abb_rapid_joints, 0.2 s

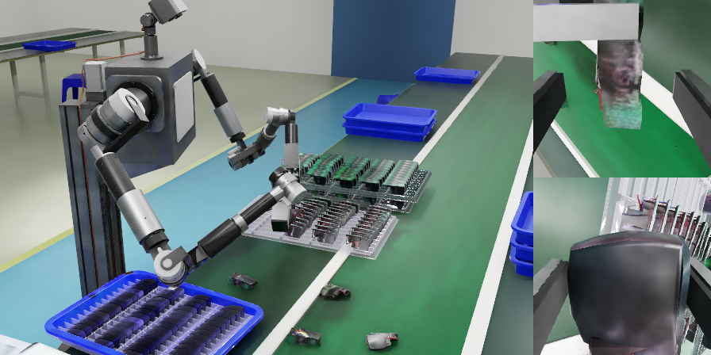R joints 132 -62 -121 -97 83 88 -136, 405 -127 147, 0 72 -70, 1 70 72, 46. L joints -118 -96 148 -106 -35 80 106, 430 -92 176, 8 -69 -72, 0 72 -70, 47. Camera 528 -1777 873, -10 93 -34, 99 10 0
T_ROB_R: MoveAbsJ [131.7,-61.6,-120.8,-97.4,83.4,88.1,-135.8], vmax, fine, tool0;
T_ROB_R: g_MoveTo 45.9;
T_ROB_L: MoveAbsJ [-118.0,-96.0,147.7,-105.6,-34.6,80.4,105.9], vmax, fine, tool0;
T_ROB_L: g_MoveTo 47.3;

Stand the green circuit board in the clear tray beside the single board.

T_ROB_R: g_MoveTo 34.7;
T_ROB_L: MoveAbsJ [-117.6,-97.2,148.2,-102.8,-33.7,78.6,106.8], vmax, fine, tool0;
T_ROB_L: g_MoveTo 45.5;
